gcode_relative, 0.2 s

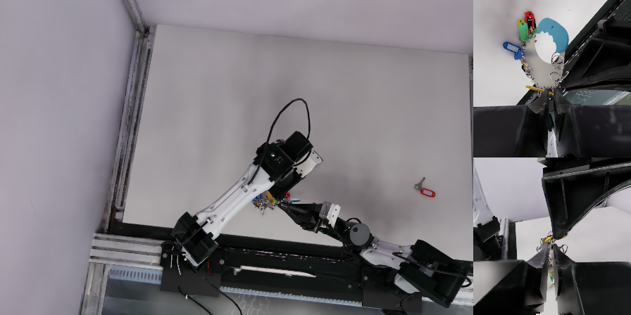R 169 57 201, 30 92 24, 95 -31 -1, 1. L 197 82 214, -9 -29 -95, -71 -65 27, 4. Camera 11 173 1369, 23 3 -97, 11 -99 0

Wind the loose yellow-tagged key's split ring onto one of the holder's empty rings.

T1 G91 G1 X0.1 Y0.0 Z0.5 A0.0 B0.0 C0.0 S0.0
T2 G91 G1 X2.2 Y-2.4 Z-2.9 A1.0 B-2.1 C0.9 S0.0
